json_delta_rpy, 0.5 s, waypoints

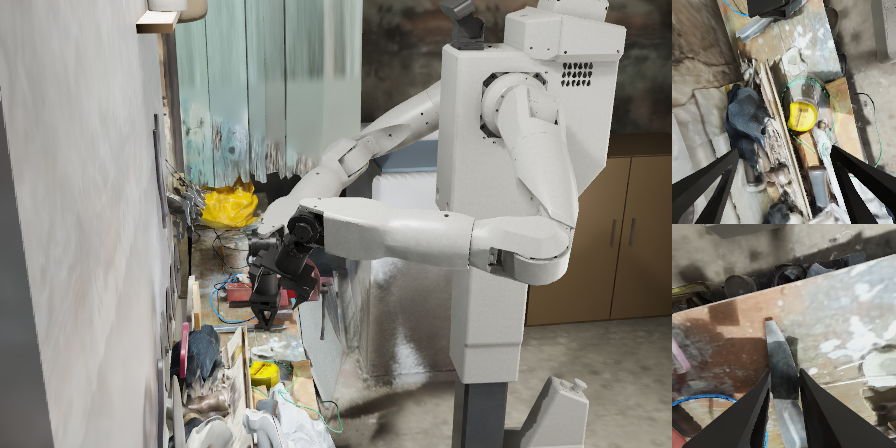R 597 136 20, 0 0 -100, 16 99 0, 28. L 573 384 213, 32 -32 -89, -89 22 -40, 89. Base. Camera 561 1850 906, -7 -94 -34, -100 8 0

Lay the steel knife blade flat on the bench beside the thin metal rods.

{"right": {"position": {"x": 1.9, "y": 4.1, "z": -5.2}, "rotation": {"roll": -0.2, "pitch": -0.3, "yaw": 0.9}, "grip": 0.00}, "left": {"position": {"x": 0.1, "y": 0.1, "z": 0.2}}}
